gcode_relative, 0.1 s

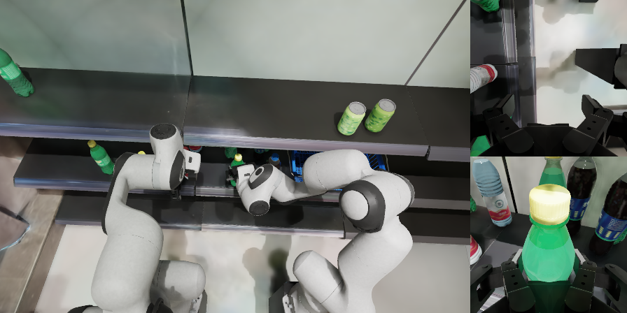R 503 41 154, 80 24 -55, 28 -96 0, 58. L 324 251 303, -1 0 -100, -100 -1 1, 85. Camera -137 47 1250, 54 1 -84, 5 -100 2

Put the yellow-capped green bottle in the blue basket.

T1 G91 G1 X-0.6 Y-1.1 Z8.7 A1.4 B-0.1 C0.2 S18.0
